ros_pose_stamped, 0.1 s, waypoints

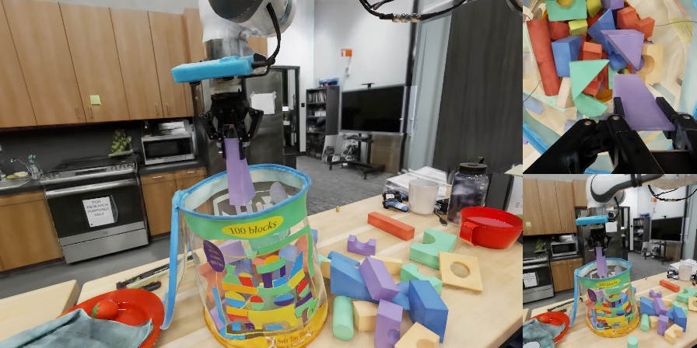R 572 319 343, -2 3 -100, 78 62 0, 35. Camera 113 556 437, 80 -53 -27, -57 -82 -7
pose: {position: {x: 0.5715, y: 0.3185, z: 0.3429}, orientation: {x: -0.435, y: -0.900, z: -0.008, w: 0.017}}
gripper: {position: 0.0350}

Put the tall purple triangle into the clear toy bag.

pose: {position: {x: 0.5769, y: 0.3184, z: 0.2646}, orientation: {x: -0.442, y: -0.897, z: 0.000, w: 0.004}}
gripper: {position: 0.0000}
